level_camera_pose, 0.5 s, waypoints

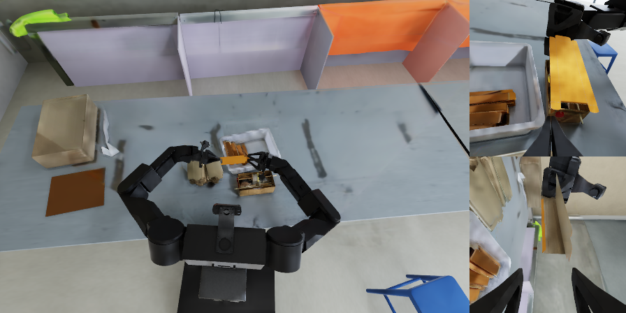R 85 1120 650, -95 1 30, -1 -100 0, 46. L -79 1120 644, 94 33 0, 6 -18 -98, 0. Camera 1333, 1 86 51, 100 -1 0
R521780412405501530499400500046 L480780411594533500506482402000

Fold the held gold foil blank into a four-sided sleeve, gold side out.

R521778406420500560500400501046 L480780411594533501507482402000
